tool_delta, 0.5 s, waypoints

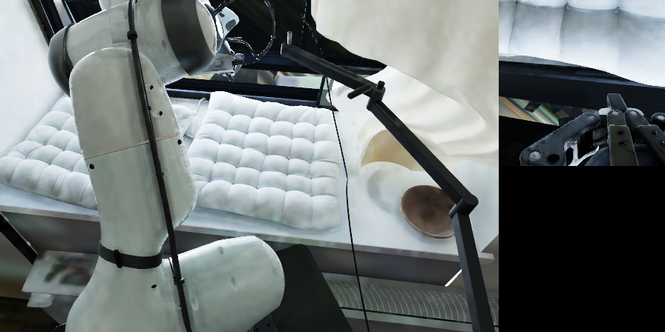R -52 707 936, 31 92 26, -94 26 20, 0. Camera 849, 0 77 64, 100 0 0

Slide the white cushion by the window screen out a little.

R492490545503497490499
